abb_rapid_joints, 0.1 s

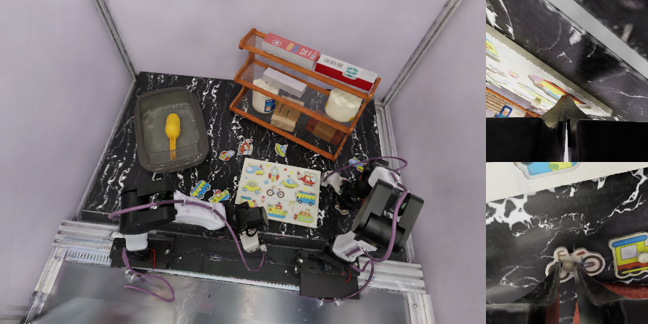R joints -26 89 44 -50 -22 -99, 206 -372 22, 9 37 -93, 95 -30 -2, 11. L joints -77 107 53 -15 -20 80, 174 -28 15, 43 -25 -87, -36 83 -42, 0. Camera -165 -34 975, 48 3 -88, 6 -100 1
T_ROB_R: MoveAbsJ [-26.3,88.6,43.7,-50.3,-21.7,-99.4], vmax, fine, tool0;
T_ROB_R: g_MoveTo 11.2;
T_ROB_L: MoveAbsJ [-77.0,107.1,52.9,-14.5,-20.3,79.9], vmax, fine, tool0;
T_ROB_L: g_MoveTo 0.0;

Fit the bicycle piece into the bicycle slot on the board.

T_ROB_R: MoveAbsJ [-26.0,86.9,45.5,-53.5,-21.6,-98.8], vmax, fine, tool0;
T_ROB_R: g_MoveTo 0.0;
T_ROB_L: MoveAbsJ [-77.1,108.1,50.8,-15.4,-17.3,78.2], vmax, fine, tool0;
